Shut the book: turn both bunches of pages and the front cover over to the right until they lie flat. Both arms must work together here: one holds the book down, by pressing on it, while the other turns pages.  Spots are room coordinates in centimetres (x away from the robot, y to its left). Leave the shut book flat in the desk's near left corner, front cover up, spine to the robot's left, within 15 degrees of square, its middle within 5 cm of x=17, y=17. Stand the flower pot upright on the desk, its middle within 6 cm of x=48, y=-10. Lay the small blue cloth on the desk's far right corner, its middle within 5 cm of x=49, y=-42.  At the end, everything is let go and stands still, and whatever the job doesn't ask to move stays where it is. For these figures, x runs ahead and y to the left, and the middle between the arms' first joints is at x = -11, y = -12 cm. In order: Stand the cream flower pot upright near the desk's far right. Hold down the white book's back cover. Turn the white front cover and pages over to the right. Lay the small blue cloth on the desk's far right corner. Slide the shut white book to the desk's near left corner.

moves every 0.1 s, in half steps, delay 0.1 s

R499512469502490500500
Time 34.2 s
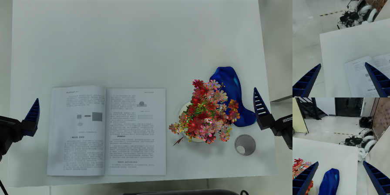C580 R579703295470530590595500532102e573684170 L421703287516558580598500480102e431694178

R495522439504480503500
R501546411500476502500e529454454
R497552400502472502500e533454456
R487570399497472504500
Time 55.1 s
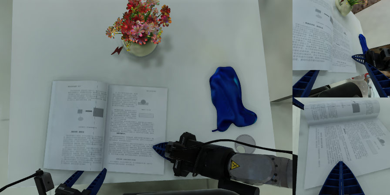C580 R507759259422560521525499597000e609668235 L465741243556540573564423494103e431667145

R509508493 L535446511511506506500
R511506494 L548452515511508506500
R511506492 L562462517513510508500
R509508491 L570470517515512510500
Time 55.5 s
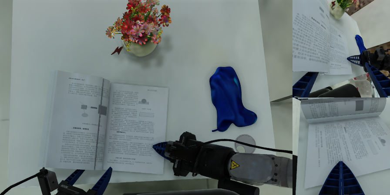C580 R507758259423560521526499597000e609668236 L470733245555540573569429487103e431664143

R505510491 L570482517516514513500
R503510490 L566492520518516517500e500524514
R503510492 L542506516519516523500e500522514
R503510492 L529508510522516526500
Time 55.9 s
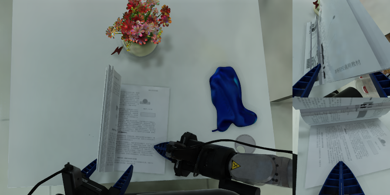C580 R508759259423560521525499597000e609668236 L482731248558538572575440472103e432667144

R503508492 L519514509522516528500
R503506492 L515516508518514527500
R503506492 L513516510520514527500
R503506492 L515516510520516527500
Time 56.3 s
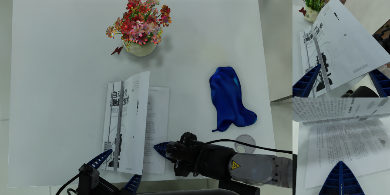C580 R508759259423560521526499597000e609668235 L487733250559539571580461455103e434670146

R503504492 L515520510520516527500
R503504492 L514520512522516528500
R503506492 L515522510520514527500
R503508492 L515520510520514527500
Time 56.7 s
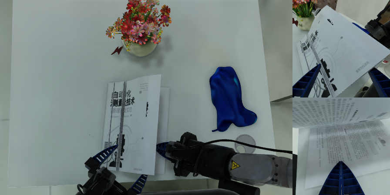C580 R508759259423560521526499597000e609668236 L491737251559540570579486440103e435674148

R503510492 L513522510520514527500
R503510492 L510524512520516529500
R503510492 L508530511518516529500
R505508493 L506534511518516529500
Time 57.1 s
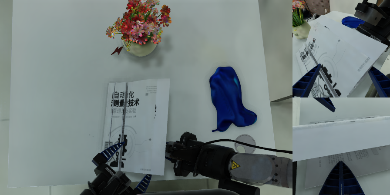C580 R508759259423560521525499597000e609668235 L494742252559543568571511431103e435677151

R505508493 L502534502516518529500e481516521
R505508493 L501534496516518527500e477512519
R505510493 L496522471509516518500
R505510493 L494508448499512506500
